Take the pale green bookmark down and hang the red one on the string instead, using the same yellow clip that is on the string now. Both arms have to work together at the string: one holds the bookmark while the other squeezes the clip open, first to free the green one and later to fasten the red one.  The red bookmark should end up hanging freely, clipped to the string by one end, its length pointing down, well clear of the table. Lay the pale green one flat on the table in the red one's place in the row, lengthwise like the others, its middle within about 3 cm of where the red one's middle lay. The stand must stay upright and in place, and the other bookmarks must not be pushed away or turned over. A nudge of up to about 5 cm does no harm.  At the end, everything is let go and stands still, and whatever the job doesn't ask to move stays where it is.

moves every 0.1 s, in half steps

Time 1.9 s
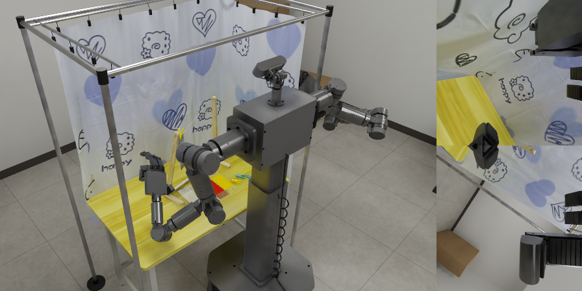C534 R600726728439536571524593474124e703741664 L421781598449562559461421548129e493781554

R508508506498502499477 L495496509499500504495
R515520510498502499477 L489496519499498507495
R517524511498502499510 L486494522499498507500
R517522511497502497500 L486494522500498506500e501506474
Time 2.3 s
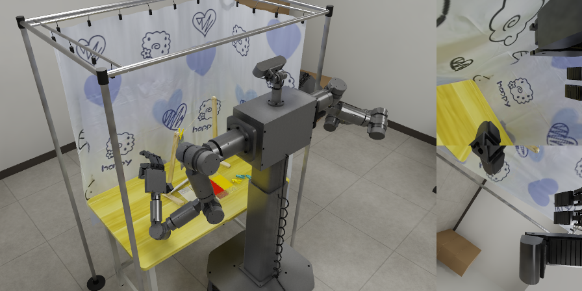C534 R602729730440537571524593472097e703741663 L419779601444559558466419548122e492781554

R517522514 L486494522501498508500e503508466
R518522513498502499500e496508492 L489496519499500507500
R518522513497504497500e496506489 L488494521499500507500
R517522511 L486494522499498507500
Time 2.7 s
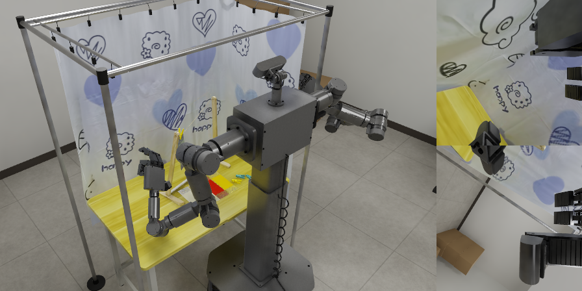C534 R606733733442539572525592470097e702741662 L416778605439555557471417548122e491781551

R517522511498502499478 L486494522499498507500e494502492
R518522513497502500478 L486494522499498507500e491502489
R518522513496504499510 L488496521499498507500
R517522511 L488496521499498507500
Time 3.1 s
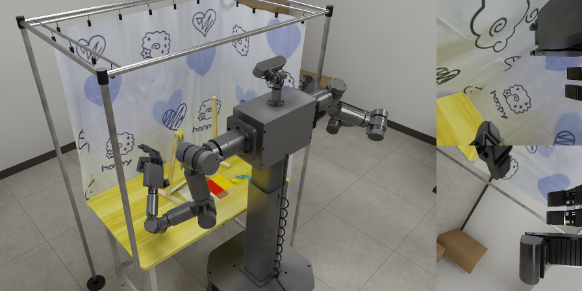C534 R609736736443540572524592468073e702742662 L414776608435551556475416548122e490782550

R517522511497502497500 L486494522499500507500
R517522511 L486494522499500507500
R517522511498502499500 L488494524498498509500
R517522511498502499500e504492511 L488494524498498509500
